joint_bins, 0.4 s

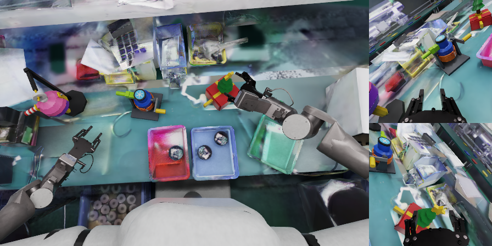R joints 85 78 -109 -125 37 12 -3, 451 -141 218, 69 57 -45, 71 -43 56, 70. L joints -58 104 125 -108 -22 -45 22, 304 375 124, 85 -45 -27, -52 -73 -44, 35. Camera 138 3 855, 27 4 -96, 1 -100 -4

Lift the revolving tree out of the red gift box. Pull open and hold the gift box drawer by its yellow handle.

126 127 130 129 156 136 123 253 125 127 125 127 157 135 130 126
